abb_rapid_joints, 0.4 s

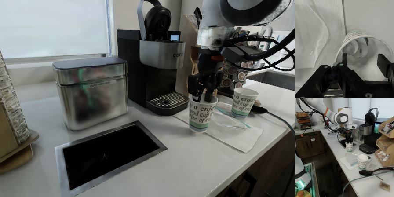R joints -1 1 10 -130 -1 132 9, 517 76 126, 0 -1 -100, 0 100 -1, 55. Camera 261 474 334, 74 -53 -42, -57 -82 3
MoveAbsJ [-1.4,1.1,10.0,-129.8,-1.3,131.9,9.1], vmax, fine, tool0;
g_MoveTo 55.1;

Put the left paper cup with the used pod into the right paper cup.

MoveAbsJ [-1.4,-3.8,9.9,-128.1,0.2,125.1,8.4], vmax, fine, tool0;
g_MoveTo 55.2;
